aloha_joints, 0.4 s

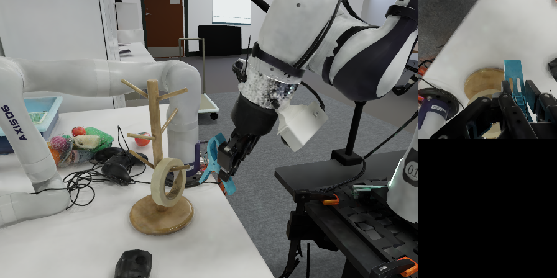R joints -48 -11 36 -163 -33 170 70, 411 -94 203, 23 -26 -94, 76 65 1, 22. Camera 590 394 503, -25 -88 -41, -96 28 0
[-0.840, -0.187, 0.634, -2.852, -0.567, 2.972, 1.221, 0.25]

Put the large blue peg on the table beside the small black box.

[-0.972, 0.071, 0.824, -2.646, -1.025, 2.803, 1.758, 0.01]
